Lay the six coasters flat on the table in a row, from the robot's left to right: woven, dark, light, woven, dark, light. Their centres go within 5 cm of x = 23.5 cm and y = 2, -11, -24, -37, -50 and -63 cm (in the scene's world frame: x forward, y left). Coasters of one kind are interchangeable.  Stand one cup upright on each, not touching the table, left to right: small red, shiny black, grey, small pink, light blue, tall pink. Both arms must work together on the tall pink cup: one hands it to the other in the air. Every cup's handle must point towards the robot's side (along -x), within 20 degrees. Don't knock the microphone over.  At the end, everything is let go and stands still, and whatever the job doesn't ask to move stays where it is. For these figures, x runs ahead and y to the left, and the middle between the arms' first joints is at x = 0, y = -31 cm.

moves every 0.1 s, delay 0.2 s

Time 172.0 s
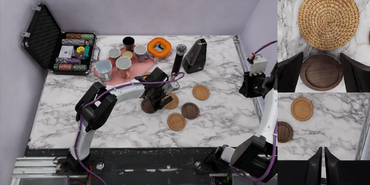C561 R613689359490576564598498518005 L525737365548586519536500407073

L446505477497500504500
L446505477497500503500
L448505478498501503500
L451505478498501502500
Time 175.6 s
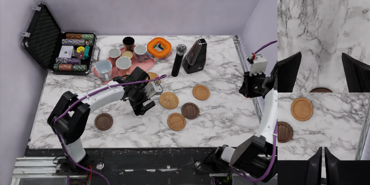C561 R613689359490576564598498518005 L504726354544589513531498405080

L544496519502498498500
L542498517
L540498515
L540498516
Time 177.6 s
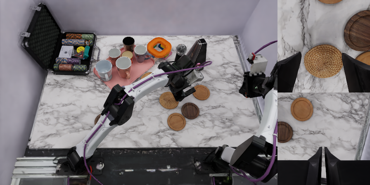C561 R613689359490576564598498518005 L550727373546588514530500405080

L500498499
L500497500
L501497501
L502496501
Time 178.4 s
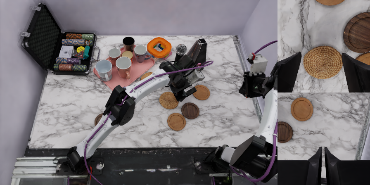C561 R613689359490576564598498518005 L550727372545588514531499405080

L501498500
L501498500
L501498501
L500507500
L500516498500501499500
L499522497
L498521496
R492511506499500500500 L502508499502502497500
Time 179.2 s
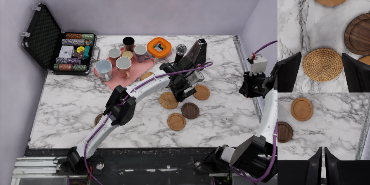C561 R613689359490576564598498518005 L550731372544589513531499405080

R500500500 L500500500500500500500
R500500500500500500500 L500500500
R504501496 L498500499
R501501497 L498501499
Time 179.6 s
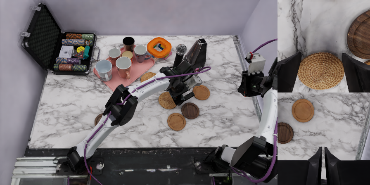C561 R612688360490576564598497519005 L550736371543589513531498405080

R500501498 L497504498
R500501498 L496505497
R500501498 L497505498
R499501498 L498504499
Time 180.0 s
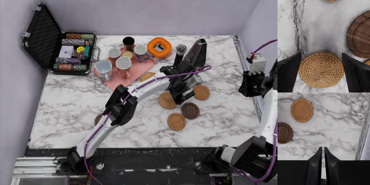C561 R612688360491576565598497518005 L550735371544589513531499405080

R499501498 L499503499
R499501499
hold
hold
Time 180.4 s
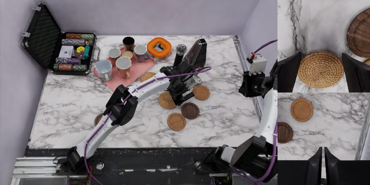C561 R613688359491576564598497518005 L549736371542590512531498405080

hold
hold
L501502500501501498500
L502505500502502497500
R492511507498500500500 L502507500502503497500
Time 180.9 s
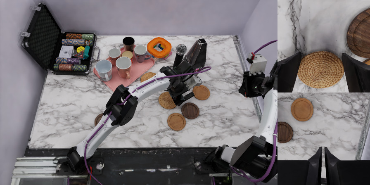C561 R612689359490576564598497518005 L549736371542590512531498405080

R484523513497500500500 L502509499502504497500
R482529515496501500500 L502509499502504497500
R481539517494502499500 L501510498501504498500
R485541519494505499500 L500510497500504499500
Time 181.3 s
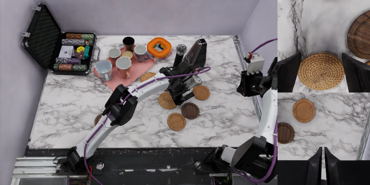C561 R609690361488576564598497521005 L550736372544589514531499405080

R486541521494506498500 L499509497499503500500
R484542523495506498500 L492510494499503500500
R484541523495507497500 L486510493499503500500
R485540523496507497500 L481509491499503501500
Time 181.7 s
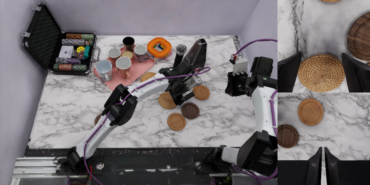C561 R602700366486580558597499524005 L551737372546587514530500405080

R485540522496507497500 L470510489498504503500
R485541523496507497500 L459510487497506505500
R484540522496507497500 L453510486497507506500
R485537520496507498500 L445510488497508506500
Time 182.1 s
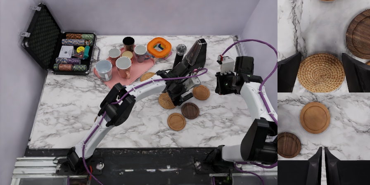C561 R595711372487583554597499524005 L549737371551585516528501404080

R487534517497506498500 L441510489497509506500
R490529514498506498500 L443509490498509506500
R494521509499506497500 L441509490498509506500
R498514505500506498500 L441509489498509506500
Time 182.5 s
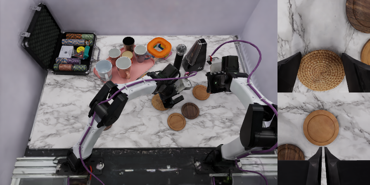C561 R589720378487586550597500524005 L538737368552585512522500402080

R501509502500505498500 L443509488498509506500
R503508500500505498500 L441508487498509506500
R503508498499504498500 L441508486498509506500
R503509498499504498500 L443508486498508506500
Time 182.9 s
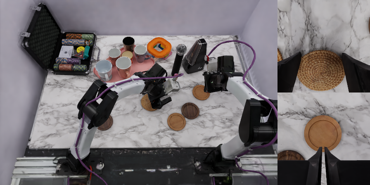C561 R587723380488586550597500523005 L524737367552585508516500401080

R502508497499503498500 L442508485497509506500
R500507497499502499500 L442508485497510505500
R499504498 L443508483497510506500
R500501500 L441508483497511506500
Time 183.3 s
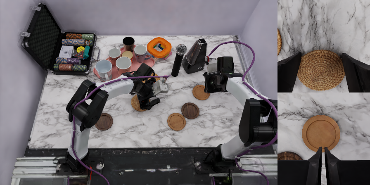C561 R588724379491586550598499520005 L511737366552585506510501401080

L440508482497512506500
L444508481497512506500
L442507482496512505500
L441507482496512505500
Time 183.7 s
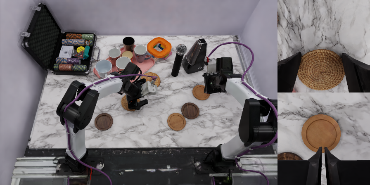C561 R588725379492586550598498519005 L498736366553585504503502400080

L444507482495512505500
L442507483495508505500
L442507484495505505500
L445507486496503505500
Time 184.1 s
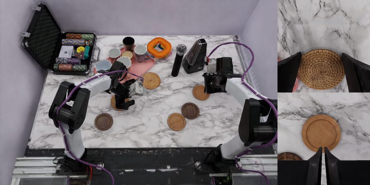C561 R588725379492586550598498519005 L484736367553585499495502400081

L446506487496497505500
L447506488497492505500
L448506486496485505500
L447506487497480505500
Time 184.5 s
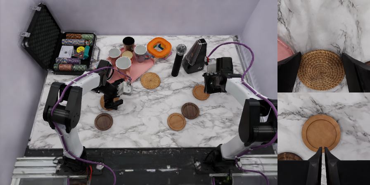C561 R588725379492586550598498519005 L471737367553585499497501400081

L450505485496476505500
L452505484497474504500
L454505480496473504500
L454505476496473503500
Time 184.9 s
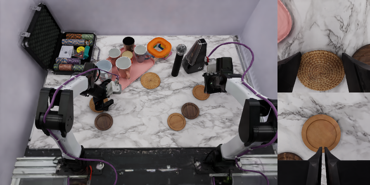C561 R588725379492586550598498519005 L458737364552585509516501401081

L456505470496476503500
L457505464496478503500
L463505465496482503500
L470505467495486502500
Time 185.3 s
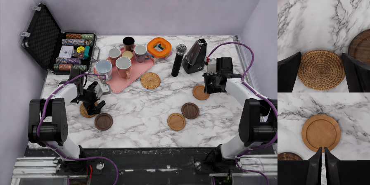C561 R588725379492586550598498519005 L446737359547585521539501408081

L477505470495490501500
L484505474495493501500
L489504477495496501500
L495500481495498501500
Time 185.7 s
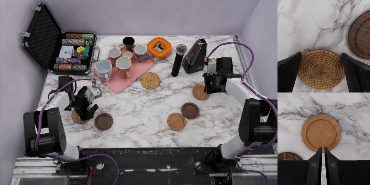C561 R588725379492586550598498519005 L438737352543586528552502415081

L498496485495499501500
L501487487496500501500
L502479491497500501500
L503474496
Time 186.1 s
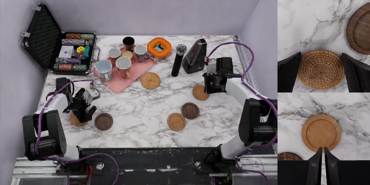C561 R588725379492586550598498519005 L436737349542587527554500416081

L503472501
L504476500
L503480497
L502485496
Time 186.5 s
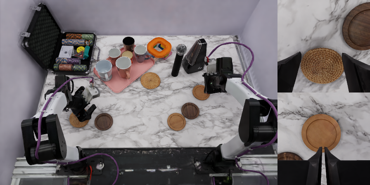C561 R588725379492586550598499519005 L437731349542587526554500416081

L502485497
L502484499
L502483500
L502481501
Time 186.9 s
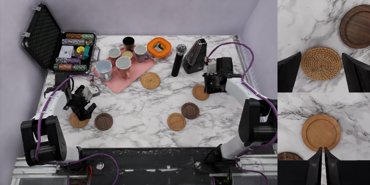C561 R588725379492586550598499519005 L437729349542587525554498416081

L502484500
L501487499
L501490498
L500491498
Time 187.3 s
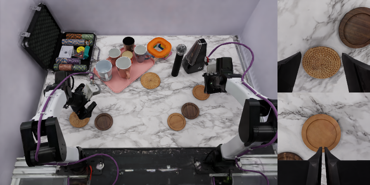C561 R588725379492586550598499519005 L438726349542587525554499416081

L500491499
L500491499
L500492500
L500494500
